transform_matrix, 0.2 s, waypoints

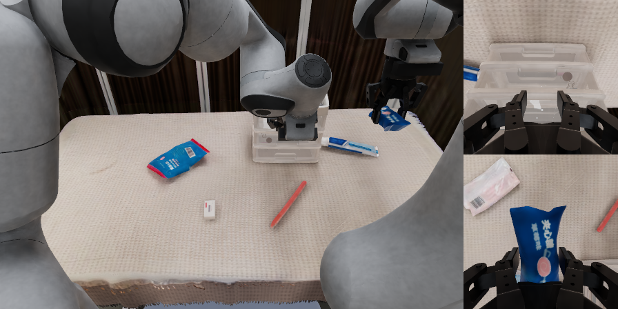R 491 -399 230, -18 0 -98, 1 100 0, 48. L 550 -158 155, 57 1 -82, -1 100 0, 40. Camera -153 -36 675, 75 5 -66, 4 -100 -3
right matrix: -0.984 0.013 -0.175 0.491 0.013 1.000 -0.001 -0.399 0.175 -0.003 -0.985 0.230; gripper: 0.048
left matrix: -0.821 -0.006 0.571 0.550 -0.003 1.000 0.007 -0.158 -0.571 0.004 -0.821 0.155; gripper: 0.040

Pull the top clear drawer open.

right matrix: -0.985 0.012 -0.175 0.491 0.013 1.000 -0.002 -0.399 0.175 -0.004 -0.985 0.230; gripper: 0.008
left matrix: -0.822 0.013 0.570 0.561 0.011 1.000 -0.007 -0.166 -0.570 0.000 -0.822 0.147
